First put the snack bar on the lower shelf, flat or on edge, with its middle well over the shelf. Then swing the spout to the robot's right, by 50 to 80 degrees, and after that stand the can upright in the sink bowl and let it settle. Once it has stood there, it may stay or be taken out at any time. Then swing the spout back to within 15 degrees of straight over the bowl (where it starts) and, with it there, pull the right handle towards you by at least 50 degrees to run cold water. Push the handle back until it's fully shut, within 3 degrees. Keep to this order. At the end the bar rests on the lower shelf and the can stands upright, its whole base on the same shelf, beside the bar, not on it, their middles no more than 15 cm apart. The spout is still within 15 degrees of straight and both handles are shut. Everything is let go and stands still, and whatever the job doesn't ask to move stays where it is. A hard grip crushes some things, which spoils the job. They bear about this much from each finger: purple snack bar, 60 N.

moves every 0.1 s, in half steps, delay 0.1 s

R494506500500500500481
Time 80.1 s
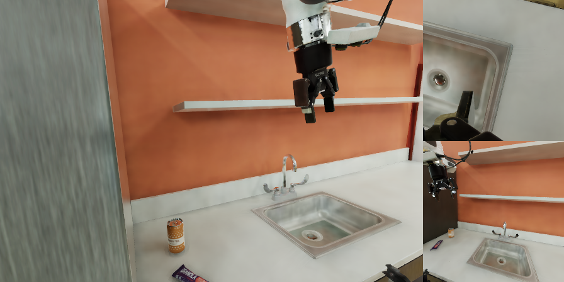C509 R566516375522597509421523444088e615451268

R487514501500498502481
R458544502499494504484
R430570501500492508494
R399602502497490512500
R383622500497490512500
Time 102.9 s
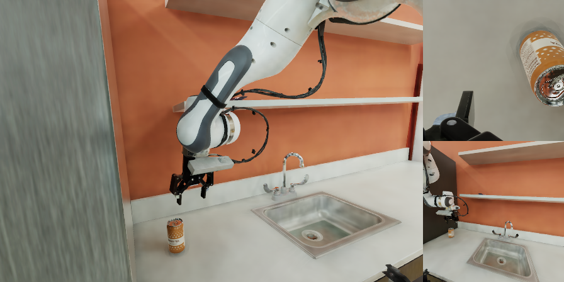C509 R475583413487599511417495444088e560458338

R443512496499506489500
R467508502500506490500
R486506507502504492500
R496504507504502493500
R503502505503502495500
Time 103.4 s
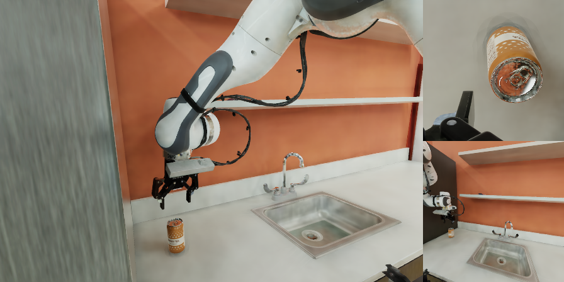C509 R467584412489599509416496446088e554463339

R503502503503502495500
R504500501503502495500
R504500501503502495500
hold
hold
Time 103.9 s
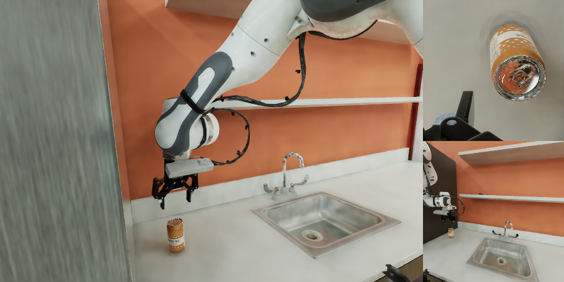C509 R467584412491599511415498447088e554463339

hold
hold
hold
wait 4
R497524503
R494548509
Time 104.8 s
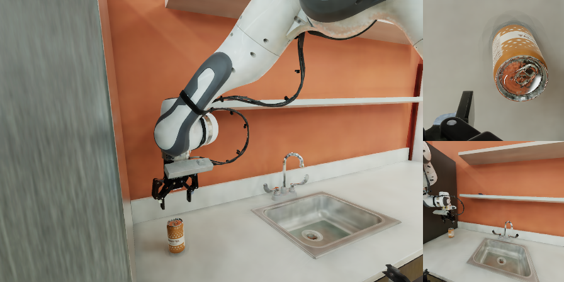C509 R468585412492599511415499447088e552465339

R490580516
R484604523
R481606528
R478602530
R479578528
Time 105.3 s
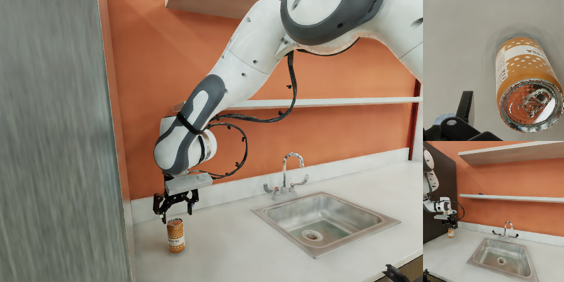C509 R467601414495599510415501447088e547471343

R478558523
R479540519500500506500
R482532516500500506500
R484520513500500506500
R485512509500500506500
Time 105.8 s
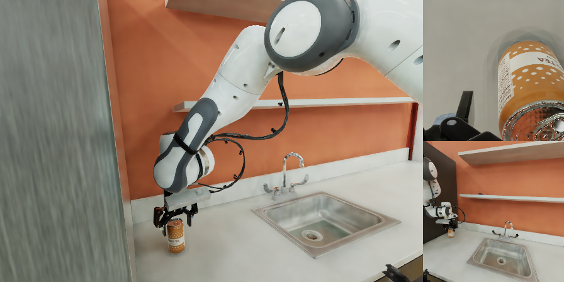C509 R466610416495599511415502447087e543478346

R488504507500500506500
R488500505500500506500
R490500506500500506460
R493500504500500506460
R493502502500500506460
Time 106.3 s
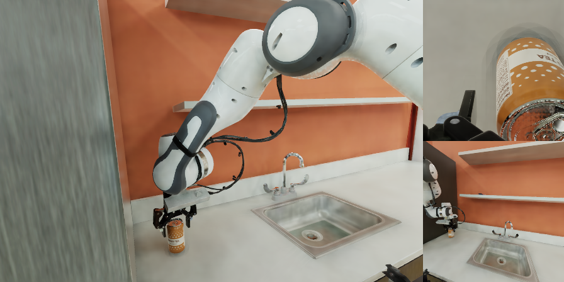C509 R465610417494599511415501447074e543480347

R496502501499500506460
R499502498499498504460
R501500496500498502460
R501502494500498500460
R501502494500498500460
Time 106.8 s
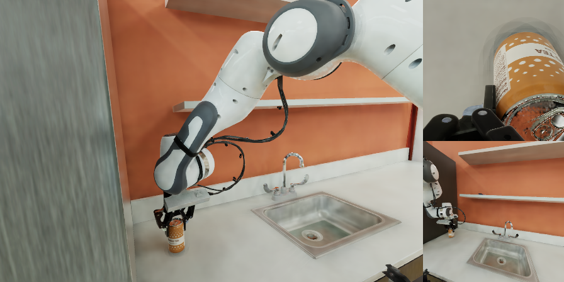C509 R464610418492599512415500448058e543480347

R501502494
R503502495
R503502495
R503502495
R503502495
R503502495
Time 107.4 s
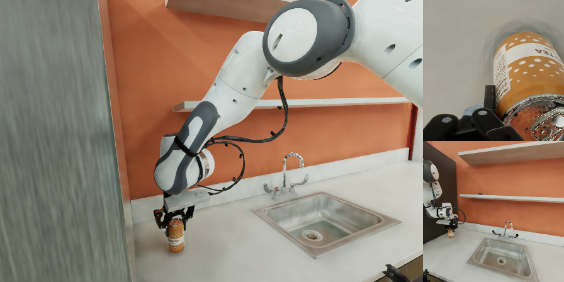C509 R464610418492599512415499447058e543480347

R503502495
R503492495
R503482495
R517448498
R528416505498504500490
R569402521498508500490
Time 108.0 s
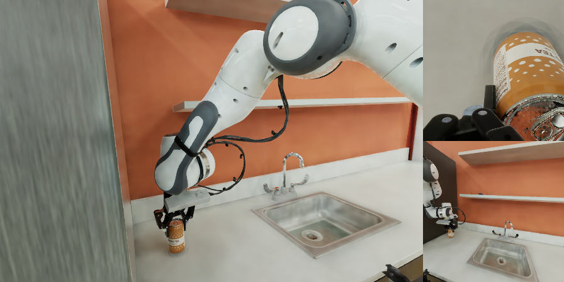C509 R465609417492599512415499447058e545477347

R608398537498512500490
R652416550499516498490
R680438555499518498490
R690454556499520498490
R686460555500520500490
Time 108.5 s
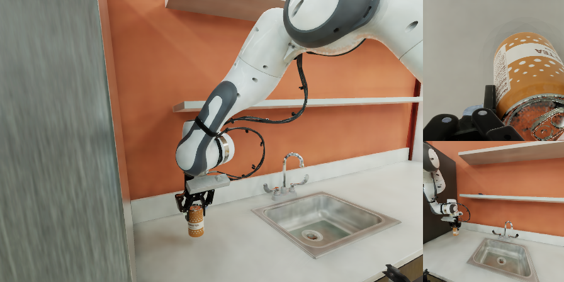C509 R489600426494599511411500455058e555467347

R680462553501520502490
R677462552503520503490
R674460554503520503490
R672460555503520503490
R669458557503518503490
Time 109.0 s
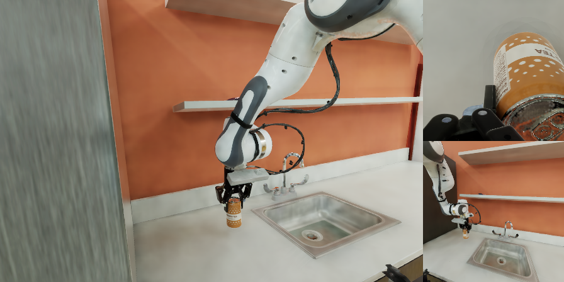C509 R524600436496599512405500467058e568461350

R669460559503518503490
R670460561503518503490
R670462563503520503490
R669462565503520503490
R667464566503520503490
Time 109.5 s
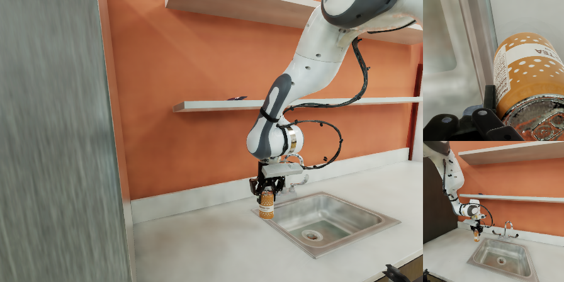C509 R557598446497599512402500480058e580458352

R663480565503518503490
R659496566502518500490
R633530562502514500490
R606564562502512500490
R567598556504508501490
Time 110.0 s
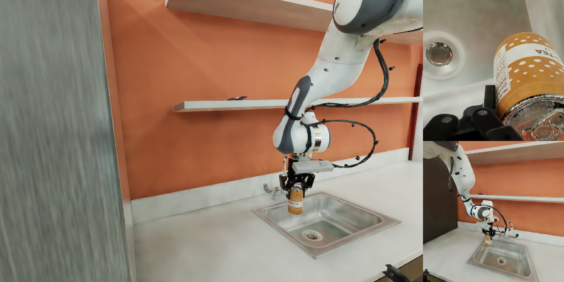C509 R587601452498599512400500491058e588461358

R536624552504504501490
R513634548
R501634546
R499614547
R498594549
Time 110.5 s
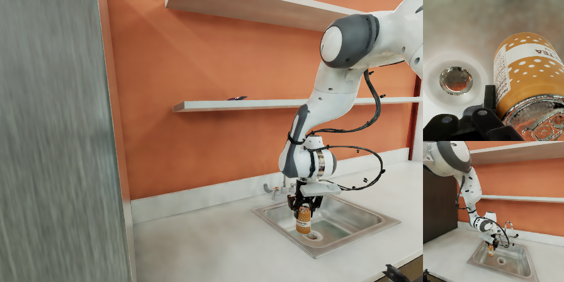C509 R592626452499599511400500492058e589474371

R500566549
R500546549505502503490
R501526548505502503490
R501514546505502503490
R500504543
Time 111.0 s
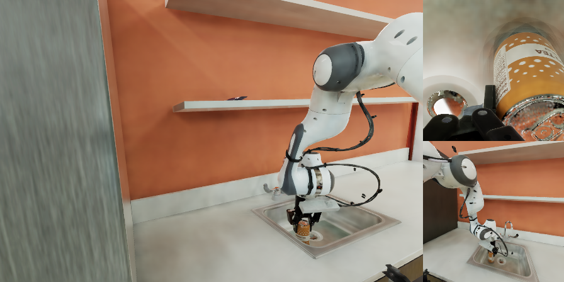C509 R592638454499599512400500493058e589484377

R499500539
R500500535
R500500533
R500500533
R500500533
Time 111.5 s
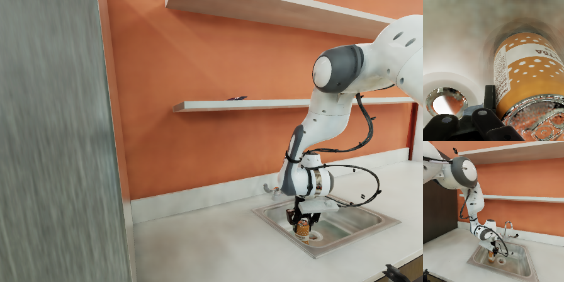C509 R592638455499599512400500493058e590485378

R501500529
R501500519
R502500509
hold
R499500496
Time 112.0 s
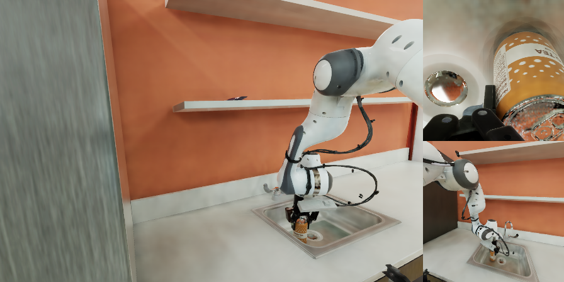C509 R592638459498599514400499493058e591487379

R498500493
R498500493
R498500493
R498500493
R498500493
R500500494
R500500494
R500500494
R500500494498498500530
R500498494498498500530
R500500494498500500530
R502496500502500499522
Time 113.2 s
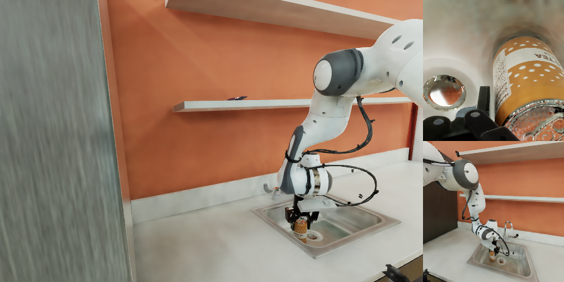C509 R592639458498599512400498493075e591486379

R503484503502500499513
R503474503
R504434499
R505396495
R510354492502498499489
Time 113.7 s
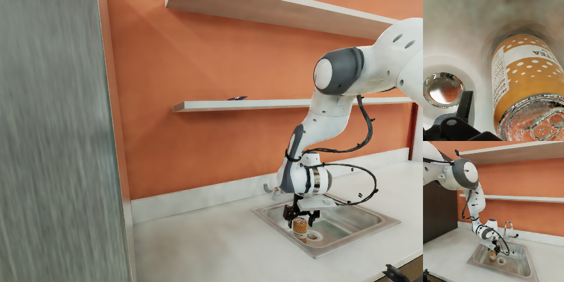C509 R591635459497599513400498493087e591483376

R517328488504496499489
R540322504510482502492
R564330518515468506500
R596358545524450512500
R617382568529438515500
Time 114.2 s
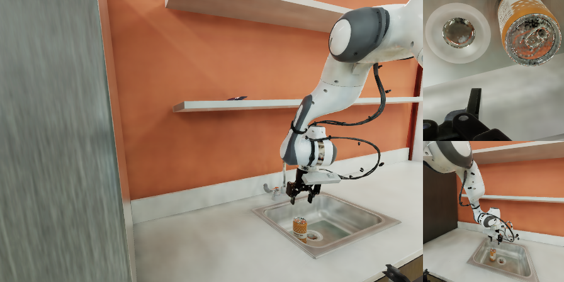C509 R597606465492598520402496479077e599469366

R631402586534430519500
R631414605538426522500
R623418619542424523500
R614424631543424525500
R581440640539434524500
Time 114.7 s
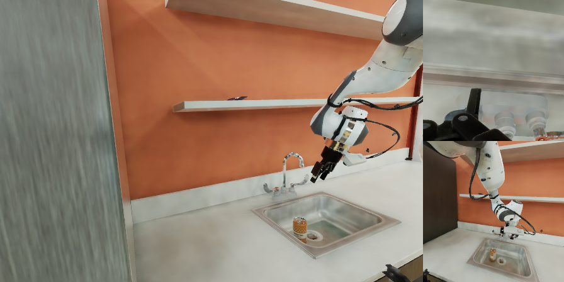C509 R621588478468590530424494436077e624469362

R555454644536444521500
R503476639527462517500
R462492629520474511500
R442506607511486505500
R438512590506492501500
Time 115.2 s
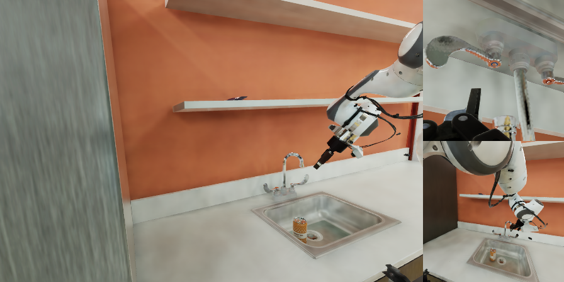C509 R622580497450580532444498417077e634481367

R449510574
R460508562
R482508547499504496500
R495508536497506495500
R508508525497506495500
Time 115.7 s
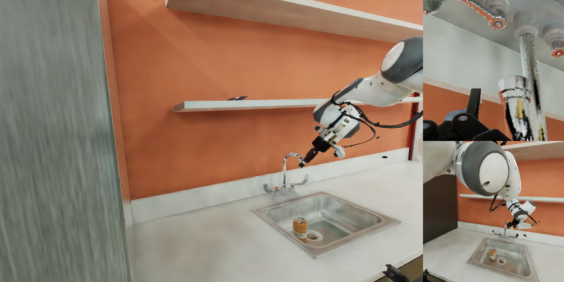C509 R611581506448579533447500415077e631488373

R516508518497506495500
R519508515497506495500
R517510513495506495500
R517510513495506495500
R517510513495506495500
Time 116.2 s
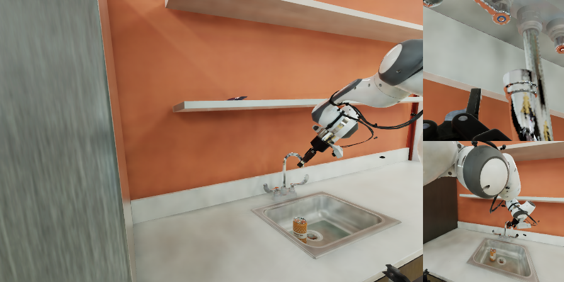C509 R611581507448579533446500416077e630490374

R514508512497504495500
R506506508
R503504505
hold
hold
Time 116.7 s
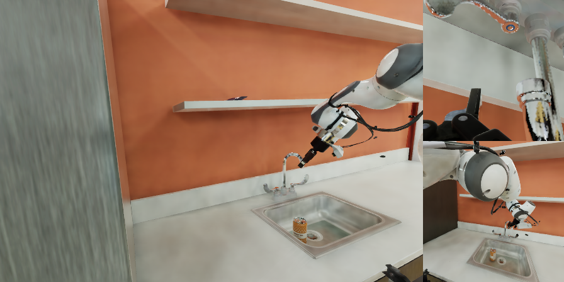C509 R613582509450580533445500417077e630491375

hold
hold
hold
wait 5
R496498491500504500473
R492498484500508500473
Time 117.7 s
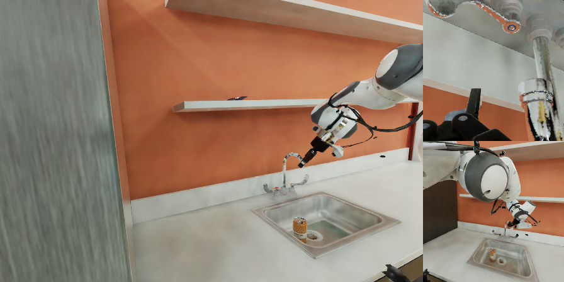C509 R613582509450580533445500417074e629490375

R480496464498520500475
R468492445499530498486
R454488427497544495495
R448486413495554495500
R438488408491558494500
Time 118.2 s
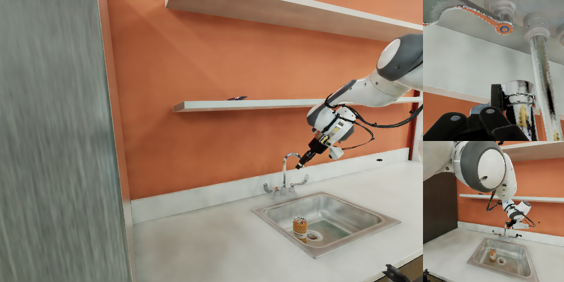C509 R609583506458581541430500429050e626483372

R425490405489560493500
R424490415489554493500
R430490427491546494500
R452490443495534497500
R476492455497524497500
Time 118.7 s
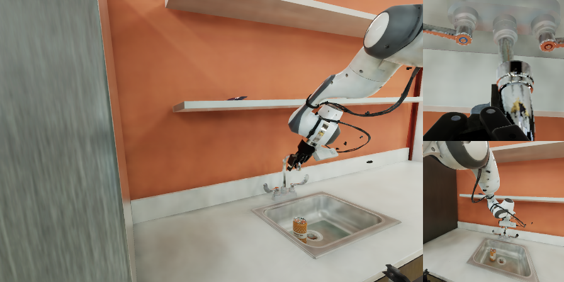C509 R596582497474585547412499452050e614471368

R496494466498516500500
R507496473500512500500
R508498475500508500500
R508500477500506500500
R507500479
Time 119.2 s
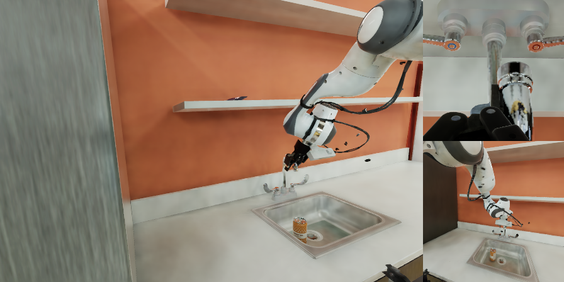C509 R595582495477585547410499457050e610469367

R505498479
R505498481
R502498484
R501500486
R503502488
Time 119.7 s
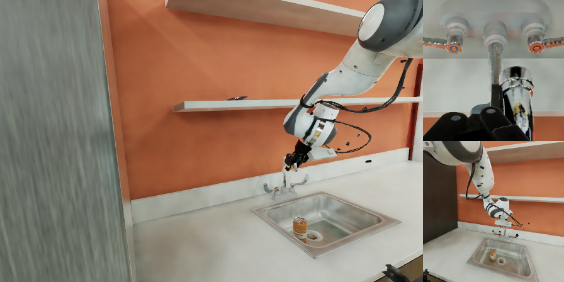C509 R595581494478585548409499459050e609468366

R504504491
R504504491
R504504491
R504504491
R504506493
R504506493
R506506493
R506506493
R506506493
R510506484498500500528
R514506477498500500528
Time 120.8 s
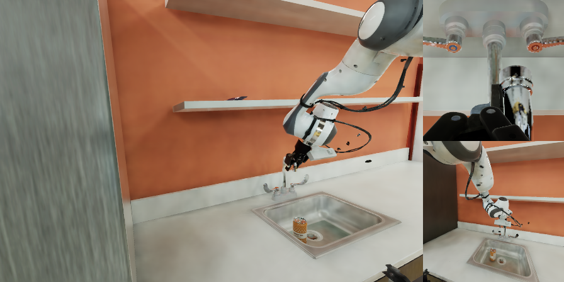C509 R595581493478585549409500459052e610466365

R536504447498498500525
R550494432500496498515
R563488439506488493506
R567486453508478485500
R565492504513460472500
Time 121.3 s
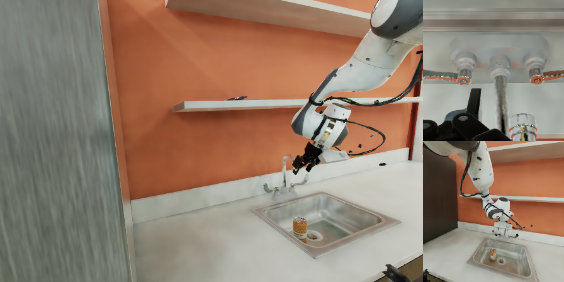C509 R605583480479586546409501458077e613463360

R559496552515446463500
R552504596517434455500
R551512628518428451500
R550522648517424449500
R551530659517424447500
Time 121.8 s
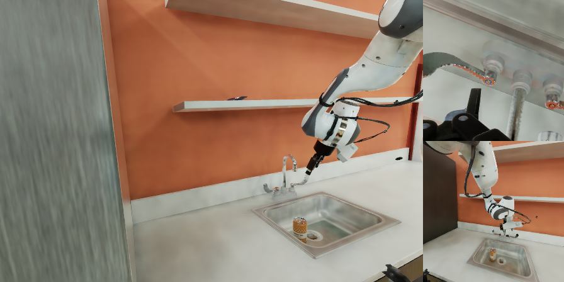C509 R616582487487587547435528430077e617465361

R554536662517424447500
R554538662517424447500
R549546650515434456500
R544554637514446462500
R533564615511462474500
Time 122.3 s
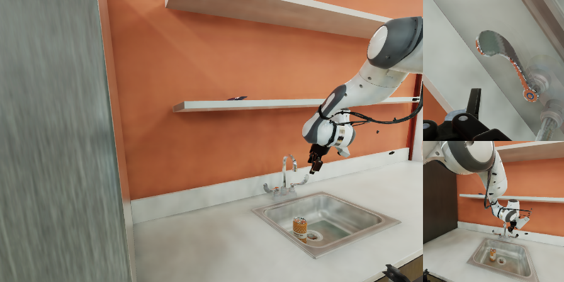C509 R624586506493587549480547414077e620479372

R523574598507474481500
R515578582505484489500
R511580573504490493500
R508578566505494495500
R509576562505496495500
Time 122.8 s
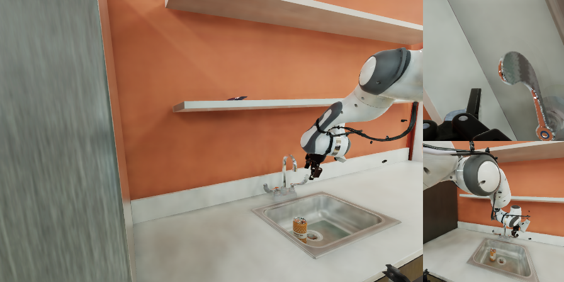C509 R626598514493586550491549413077e621493379

R511560556505496495500
R512546550505496495500
R512528544505496495500
R513516538505496495500
R512512534503496495500
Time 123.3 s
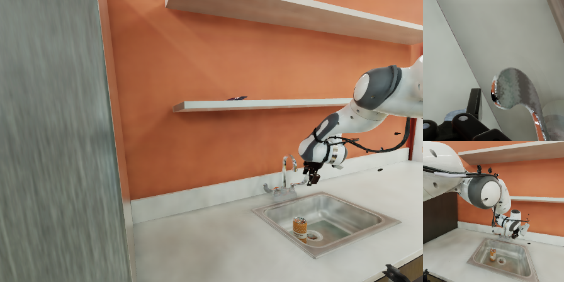C509 R626605517493586550491550414077e621501382

R513510532503496497500
R511512530
R512514528
R511510530
R511500530507500498500
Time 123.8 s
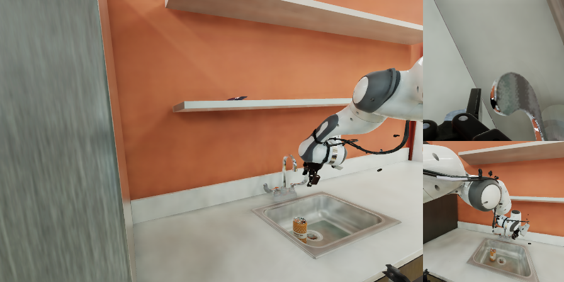C509 R626608518493587549494548413077e621503382

R511484530506502500500
R512472528508502500500
R509468523506502500500
R505478512
R501490502
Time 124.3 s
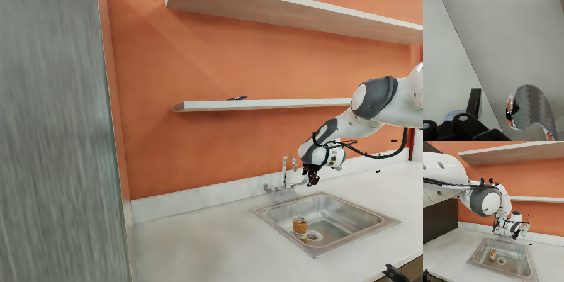C509 R627606522494585552494551414077e621507383

R499500496
R498504493
R498502493
R498502493
R498502493
R498502493
R500502494
R499500496
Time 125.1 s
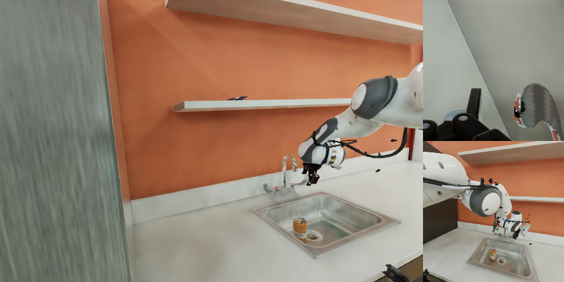C509 R627607522494586551494551414077e621507383

hold
R500496498
R500496498
R500496498
R502494492500504502473
R501494486501506504473
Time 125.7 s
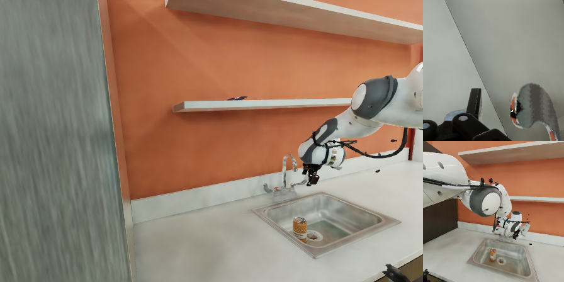C509 R627607521494586551494551414074e621506383

R502494466500516510476
R500494449499524514486
R496494433498530518500
R490494423497532520500
R481496417497534522500
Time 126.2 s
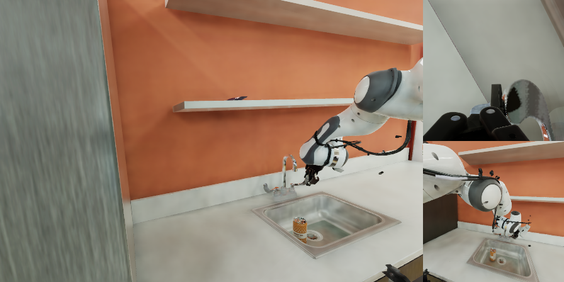C509 R626607516494585552480550416050e621500381

R476496416495534521500
R467498418495534521500
R460498420495534519500
R459498432496532517500
R461498443496530516500
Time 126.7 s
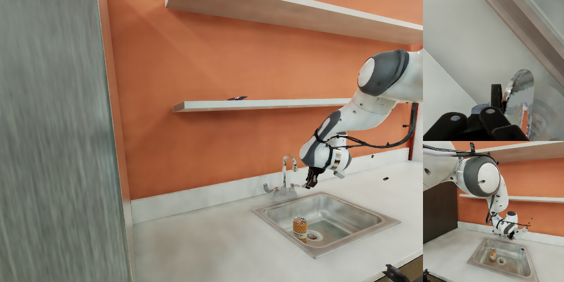C509 R620606504492585552458545421050e620490378

R473498458495524511500
R485498469496518507500
R497498481499512504500
R505498489500508502500
R510498492500506500500
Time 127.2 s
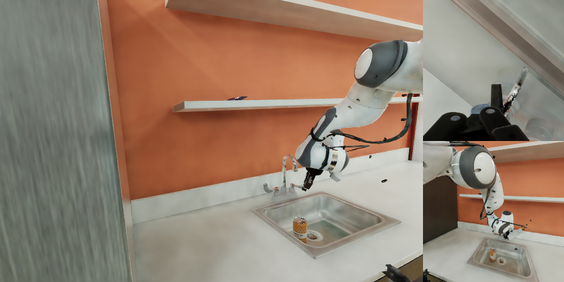C509 R615606499492585551449541424050e617486377

R510498494500506500500
R512498495500506500500
R511498497500506500500
R509498498
R504498501
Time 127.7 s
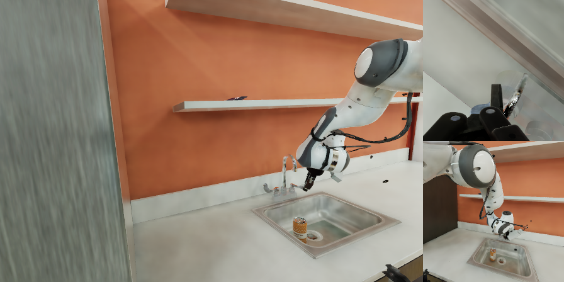C509 R617606498493586551448540425050e617485377

R499496504
R497498503
hold
hold
hold
